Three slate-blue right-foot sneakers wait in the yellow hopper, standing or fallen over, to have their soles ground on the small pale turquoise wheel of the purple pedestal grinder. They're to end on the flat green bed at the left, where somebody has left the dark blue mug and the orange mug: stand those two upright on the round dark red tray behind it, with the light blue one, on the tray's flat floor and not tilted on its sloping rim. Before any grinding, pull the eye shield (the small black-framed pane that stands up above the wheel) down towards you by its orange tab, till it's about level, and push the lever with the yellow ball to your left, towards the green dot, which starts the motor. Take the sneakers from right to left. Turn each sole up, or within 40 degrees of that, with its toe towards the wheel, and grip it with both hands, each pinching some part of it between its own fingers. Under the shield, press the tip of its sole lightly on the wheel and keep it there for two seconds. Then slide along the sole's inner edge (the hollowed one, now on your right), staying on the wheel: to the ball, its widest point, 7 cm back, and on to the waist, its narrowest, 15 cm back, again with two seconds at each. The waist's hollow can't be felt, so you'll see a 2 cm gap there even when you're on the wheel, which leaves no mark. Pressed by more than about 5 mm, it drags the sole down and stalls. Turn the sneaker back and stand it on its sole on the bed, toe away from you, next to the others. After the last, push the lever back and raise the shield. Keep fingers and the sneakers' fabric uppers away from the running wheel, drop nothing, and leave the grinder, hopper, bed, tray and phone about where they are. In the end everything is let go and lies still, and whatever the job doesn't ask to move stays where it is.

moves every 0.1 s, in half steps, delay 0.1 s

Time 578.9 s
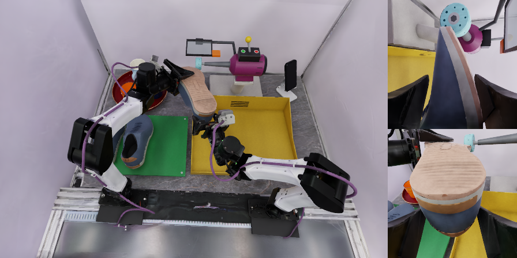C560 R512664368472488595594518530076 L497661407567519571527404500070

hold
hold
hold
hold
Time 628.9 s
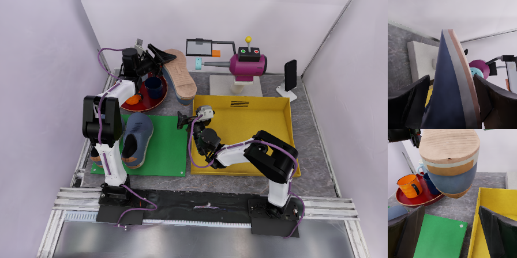C560 R497681384471488595593519531083 L478665437566510575530406485068

L502506499
L502506499
L502504499
R505488492500500500500 L494490494512496505490
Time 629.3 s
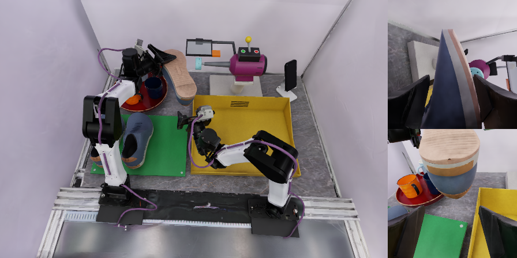C560 R497681384471488595593519531083 L478665437566510575530406486068

R512482486499500498500 L488476488526490512490
R521474481497500495500 L483460482539484519490
R525476483496500493500 L481434479554480524490
R524484486496500489500 L482410478563480528490
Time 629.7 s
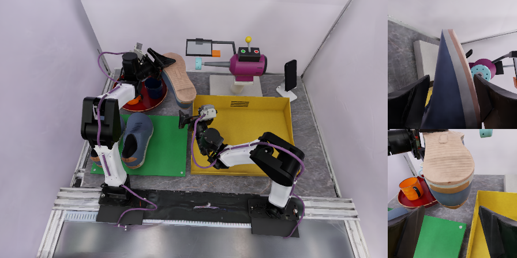C560 R499676382471486595593519531083 L476668435563510577535408484068

R523496488494500485500 L485406474565478531490
R524506493493500483500 L487412470563476532490
R526506496492500482500 L491424466560474534490
R527502503493500483500 L492434463555472537490
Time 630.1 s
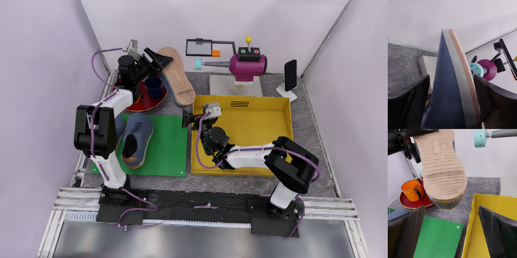C560 R503671380471487595593519531083 L473658430556499583548419466068

R528500509493500483500 L492438463554470540490
R531500517493502483500 L491440461552470544490
R529504518492500482500 L490442459552468544490
R529502522492500482500 L491448457548468546490
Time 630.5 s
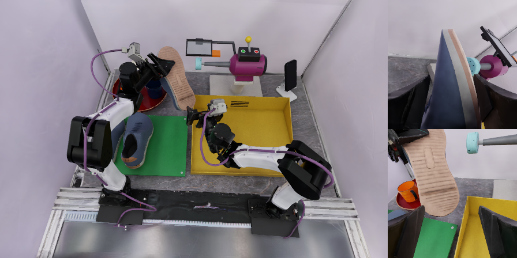C560 R508667381472489595594517529083 L474653422550492586564436457068

R529496525492500482500 L491452457545466548490
R528490528494500482500 L491458457541466550490
R527482530495500484500 L491462457541464553490
R527474533497498488500 L490470459536464553490
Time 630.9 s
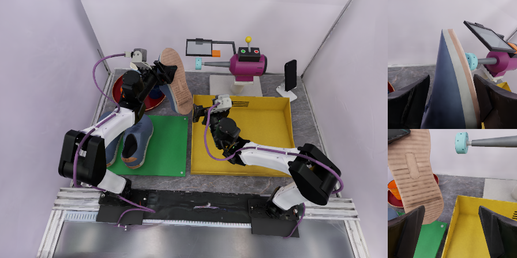C560 R514666383473494596595512527083 L476648413544486589579459455068

R529468537497498488500 L488478460533462555490
R529466537497498488500 L489482465529464557490
R529466537497498488500 L489486465527462558490
R529466537497498488500 L490488467524462560490
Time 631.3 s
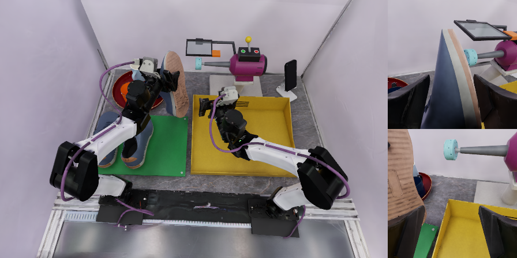C560 R520662388475497597596510525083 L478645405538483591590484460067

R533468536496498486500 L490492467522462561490
R535468535496498486500 L491492468518464562490
R535466535497498488500 L490494471516462563490
R535466532497498488500 L492494475514462564490
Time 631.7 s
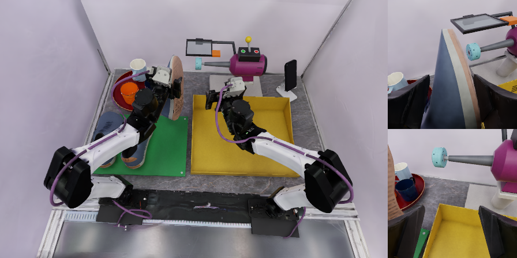C560 R527658393476499597597507524083 L480644398532483593595510470067

R534468531497498488500 L495496475513464565490
R534466531499498487500 L497498479509464567490
R535466528499498487500 L498498480507464568490
R535464528499496487500 L501502486503464568490
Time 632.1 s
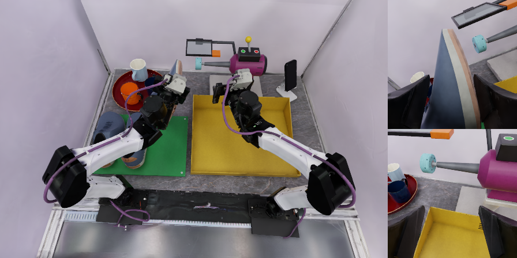C560 R534654397478502597597504522083 L482643392524485596592534482067

R534462526499496487500 L506504490500464567490
R531462526499496487500 L508506493496464568490
R528462523499496487500 L509506492494466569490
R527464521499496487500 L508510493490466569490
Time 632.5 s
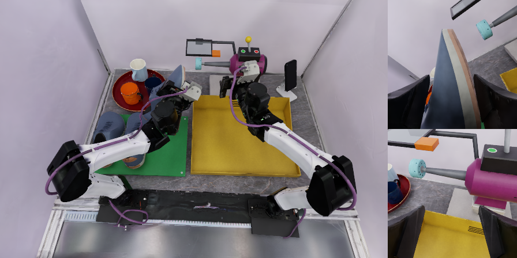C560 R540650400478504598598500522083 L484645389516491598582556492067

R527464521499498487500 L508516493486468571490
R527464521500498488500 L506526494482468571490
R524464521500498488500 L505534492480470572490
R523464523500498488500 L504542491476472573490
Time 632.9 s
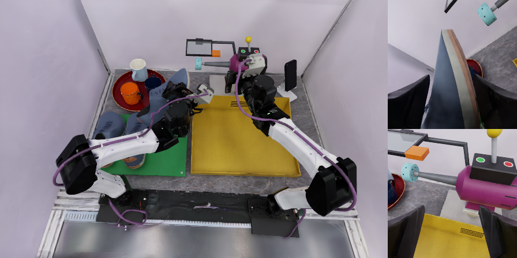C560 R544646402479505598598497522083 L486647387505498600568573498067

R521466524499498487500 L504548491474474574490
R521468527499498487500 L503554489470474576490
R520474530498498485500 L502560487469476577490
R519480535497500483500 L501572486467474578490
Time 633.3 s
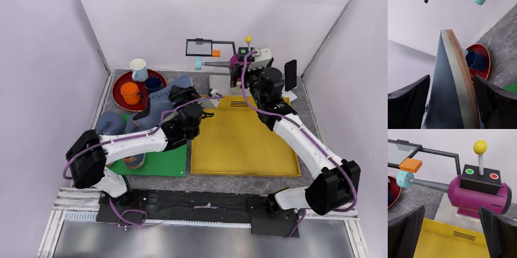C560 R549639404479505598598493521083 L488653385496508600550586495067

R519484540494500482500 L499580482466474576490
R518484545494500482500 L496592477465474570490
R519484547494500482500 L493598472466472564490
R517488544495500484500 L484588470472474558490
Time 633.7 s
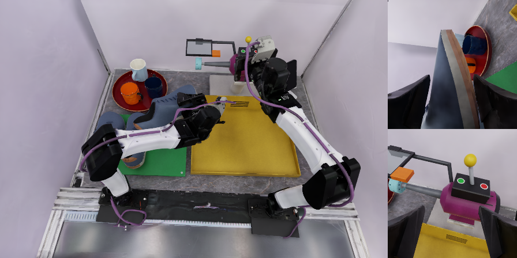C560 R552635408480506598597488520083 L491664384486521597532594485067

R514492543494502482500 L477586465477472551490
R511494542494502482500 L467584459481470546490
R511494542495502484500 L466572458486470543490
R513498538496502486500 L464552463490474543490
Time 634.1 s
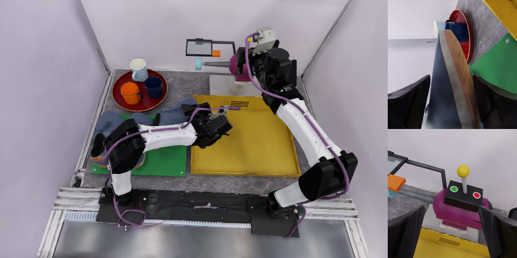C560 R554631413482508598597483519083 L494680381476533591528592474066

R514502536496502486500 L457536463497478541490
R510502533496500486500 L456518465500480539490
R506500534497500488500 L461508470500484539490
R507500531497500490500 L466502474501488541490
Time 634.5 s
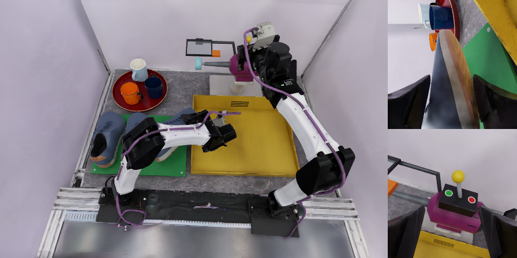C560 R555631416483510598596479519083 L493690376465537586533591474066

R505502527498500492500 L468496477499492542490
R506504526498500492500 L467490480498496543490
R505502525498500492500 L469488483496498544490
R506502526498500492500 L470488485494500545490
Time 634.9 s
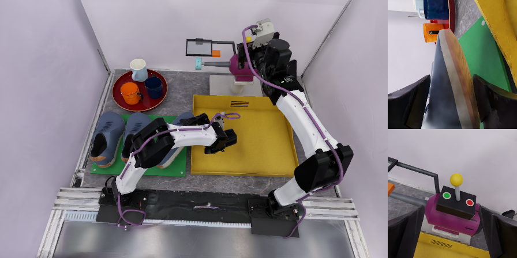C560 R556630417484511598596478519083 L492694374459537583538590479066

R504500526498500492500 L472490484493500546490
R505502525499500494500 L473488486491502547490
R504504523499500494500 L474482488492504549490
R505506520 L474478492491508547490
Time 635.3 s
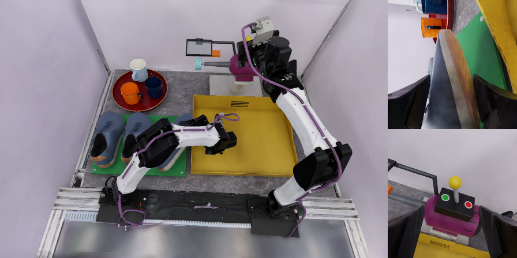C560 R556629418484512598595476519083 L491696372455537582539590481066

R504504519 L477478493491508547490
R504504519 L478478494491510547490
R504504519 L478478494491510547490
R503504517 L478476494490510546490
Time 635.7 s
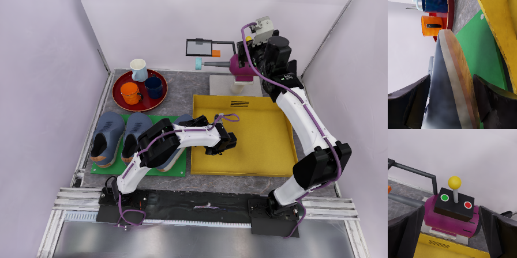C560 R556630419484512598595476518083 L491697372454536581538590481066

R502504511 L477472497492508542490
R498500504 L478466499495506535490
R497496499 L479466501497506530490
R499494498 L483472499497504523490
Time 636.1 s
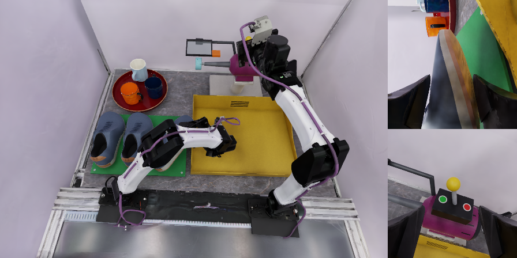C560 R556631421484513598595474519083 L490696372453533582528593478066

R499496498 L484482496496502516490
L488490495494500510490
L491494496496500505490
L494498497
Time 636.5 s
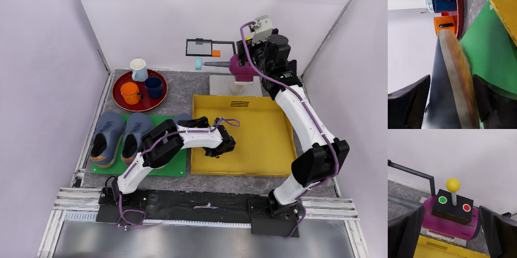C560 R556630421484513598595474519083 L489694372452530582520595477066

hold
hold
hold
hold
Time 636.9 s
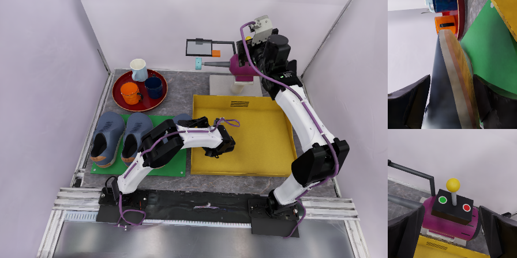C560 R556630421484513598595474519083 L489693372452530582518595476066

hold
hold
hold
hold
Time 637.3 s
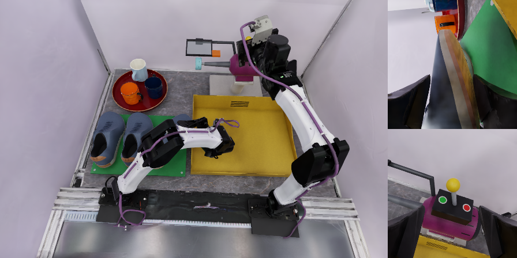C560 R556630421484513598595474519083 L488694371451530582518595476066

hold
hold
L502504499
L502504499
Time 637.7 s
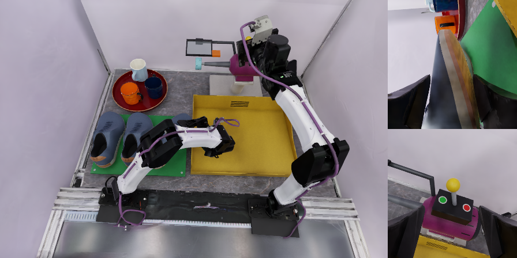C560 R556630421484513598595474519083 L488693371452530582519595476066

L502504499
L500504500
L500504500
hold
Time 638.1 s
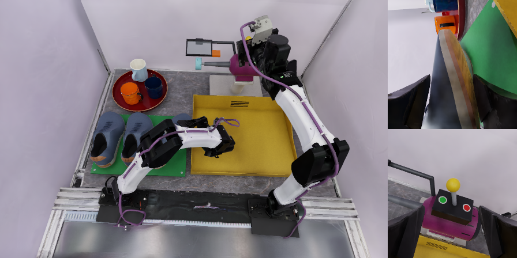C560 R556630421484513598595474519083 L488693371452530582520595476066

L502504499
L502504499
hold
hold
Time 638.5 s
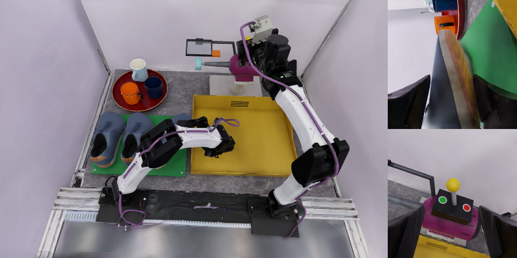C560 R556630421484513598595474519083 L488693371452531582520595476066

hold
hold
hold
hold
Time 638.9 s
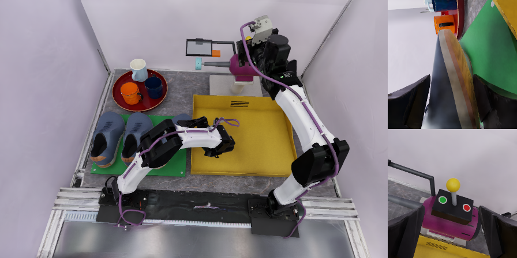C560 R556630421484513598595474519083 L488693371452531582520595476065

hold
hold
hold
hold
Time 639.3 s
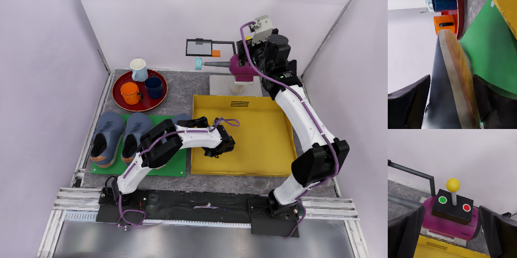C560 R556630421484513598595474519083 L488693371452531582520595476065

hold
hold
hold
hold
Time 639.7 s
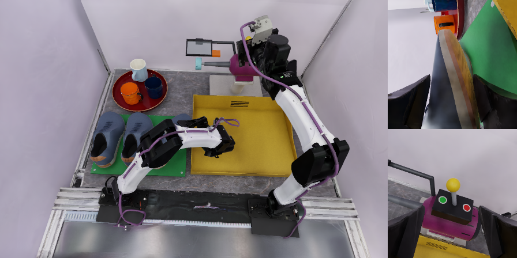C560 R556630421484513598595474519083 L488693371452531582520595476065

hold
hold
hold
hold
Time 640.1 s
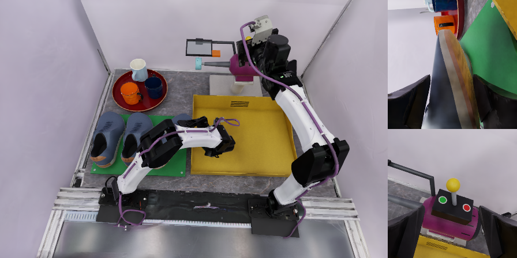C560 R556630421484513598595474519083 L488693371452531582520595476065

hold
hold
hold
hold
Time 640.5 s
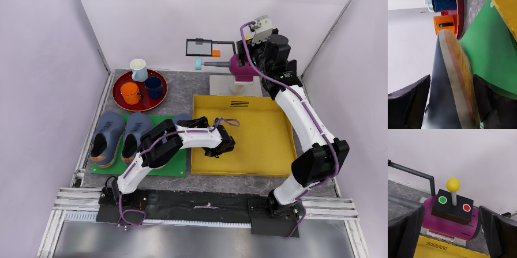C560 R556630421484513598595474519083 L488693371452531582520595476065

hold
hold
hold
hold
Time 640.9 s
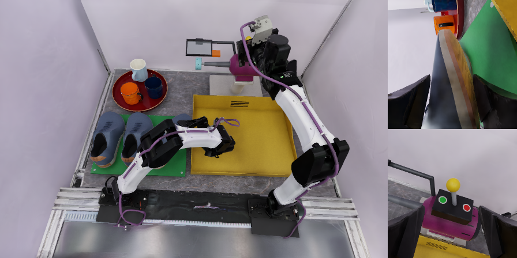C560 R556630421484513598595474519083 L488693371452531582520595476065

hold
hold
hold
hold
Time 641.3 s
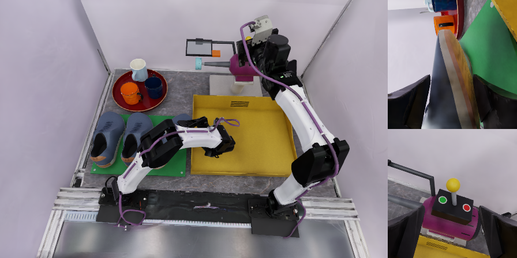C560 R556630421484513598595474519083 L488693371452531582520595476065

hold
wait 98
L488506507497488495490
L474512515493478488490
L466518520490468483490
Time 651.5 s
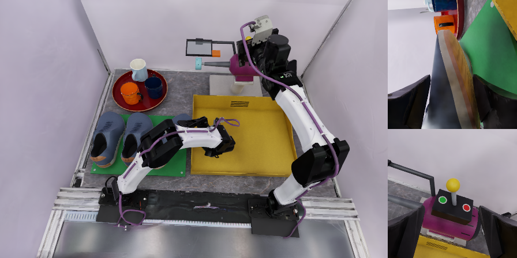C560 R556630421484513598595474519083 L488693371451531582520595476065

L453526526488462479490
L452530521486462480490
L457534514486464480490
L468538505487470482490
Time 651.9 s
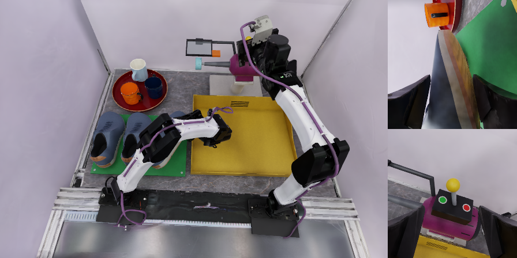C560 R556630421484513598595474519083 L482695376442539572532592477065

L475540501489476486490
L478542499490480487490
L480540498493482488490
L486536499494484490490
